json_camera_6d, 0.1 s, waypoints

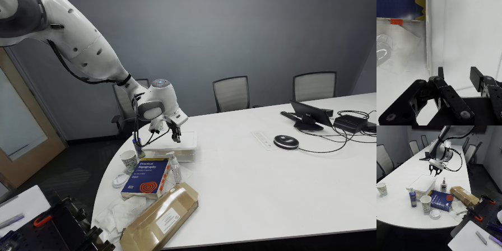R -53 68 772, 14 67 73, 3 -74 68, 46. Camera 587, -10 -88 -46
{"arm": {"position": [-0.053, 0.068, 0.772], "rotation": [-0.989, 0.075, 0.125, 0.030, -0.736, 0.676], "gripper": 0.046}}

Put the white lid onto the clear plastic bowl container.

{"arm": {"position": [-0.068, 0.044, 0.742], "rotation": [-0.991, 0.063, 0.116, 0.038, -0.706, 0.707], "gripper": 0.045}}
